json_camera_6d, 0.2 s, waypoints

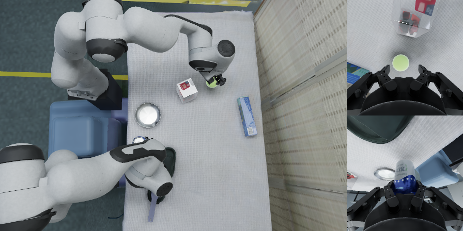R -159 132 1134, -39 -42 82, -83 54 -12, 63. L 194 -199 1211, -1 15 99, -60 -79 12, 84. Camera 1243, -1 -19 -98
{"right": {"position": [-0.159, 0.132, 1.134], "rotation": [0.396, 0.728, 0.559, -0.831, 0.543, -0.118], "gripper": 0.063}, "left": {"position": [0.194, -0.199, 1.211], "rotation": [-0.797, 0.596, -0.097, -0.604, -0.788, 0.118], "gripper": 0.084}}

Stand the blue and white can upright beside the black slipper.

{"right": {"position": [-0.153, 0.128, 1.133], "rotation": [0.397, 0.714, 0.577, -0.831, 0.546, -0.104], "gripper": 0.023}, "left": {"position": [0.205, -0.190, 1.224], "rotation": [-0.807, 0.579, -0.111, -0.590, -0.793, 0.154], "gripper": 0.084}}
